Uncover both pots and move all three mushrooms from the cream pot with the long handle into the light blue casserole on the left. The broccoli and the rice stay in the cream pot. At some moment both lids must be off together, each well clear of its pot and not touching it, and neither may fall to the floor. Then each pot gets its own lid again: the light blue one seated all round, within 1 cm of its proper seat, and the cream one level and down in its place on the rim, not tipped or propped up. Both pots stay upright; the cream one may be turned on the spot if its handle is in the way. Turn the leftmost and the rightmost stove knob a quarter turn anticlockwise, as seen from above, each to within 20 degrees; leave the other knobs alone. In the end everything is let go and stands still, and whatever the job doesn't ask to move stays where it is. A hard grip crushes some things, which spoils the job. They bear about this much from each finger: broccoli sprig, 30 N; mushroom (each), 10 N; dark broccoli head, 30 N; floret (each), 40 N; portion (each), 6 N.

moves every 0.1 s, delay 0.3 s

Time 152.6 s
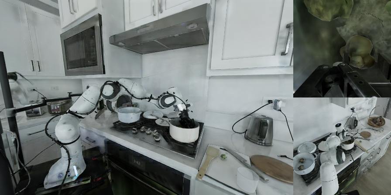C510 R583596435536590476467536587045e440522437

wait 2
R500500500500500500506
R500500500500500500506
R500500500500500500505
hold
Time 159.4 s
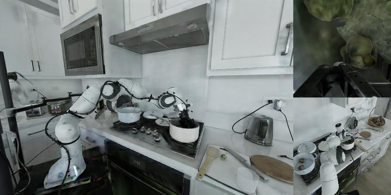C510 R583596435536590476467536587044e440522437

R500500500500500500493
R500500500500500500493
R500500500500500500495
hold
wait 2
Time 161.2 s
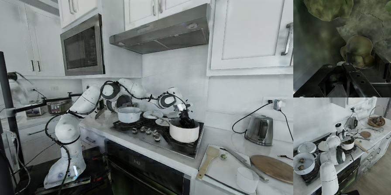C510 R583596435536590476467536587037e440522437

R500500500500500500506
R500500500500500500506
R500500500500500500505
hold
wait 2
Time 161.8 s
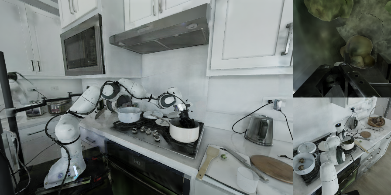C510 R583596435536590476467536587044e440522437

R500500500500500500493
R500500500500500500493
R500500500500500500495
hold
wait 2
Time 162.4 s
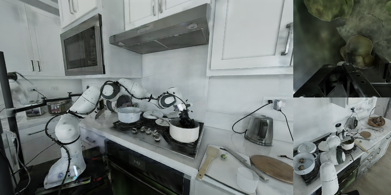C510 R583596435536590476467536587036e440522437

R500500500500500500506
R500500500500500500506
R500500500500500500505
hold
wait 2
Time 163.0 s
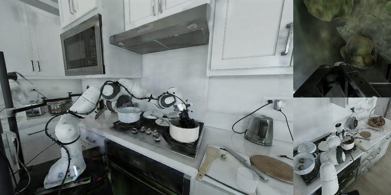C510 R583596435536590476467536587043e440522437

R500500500500500500493
R500500500500500500493
R500500500500500500495
hold
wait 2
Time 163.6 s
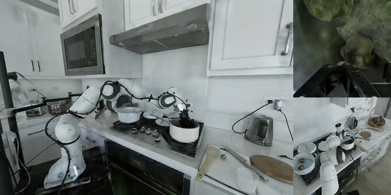C510 R583596435536590476467536587036e440522437

R500500500500500500506
R500500500500500500506
R500500500500500500505
hold
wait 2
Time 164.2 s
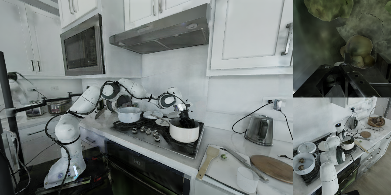C510 R583596435536590476467536587043e440522437

R500500500500500500493
R500500500500500500493
R500500500500500500495
hold
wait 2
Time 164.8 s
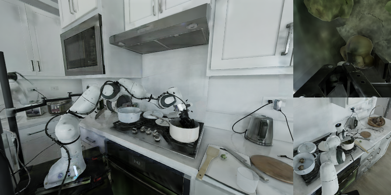C510 R583596435536590476467536587036e440522437

R500500500500500500506
R500500500500500500506
R500500500500500500505
hold
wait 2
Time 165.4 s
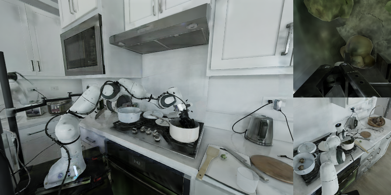C510 R583596435536590476467536587043e440522437

R500500500500500500493
R500500500500500500493
R500500500500500500495
hold
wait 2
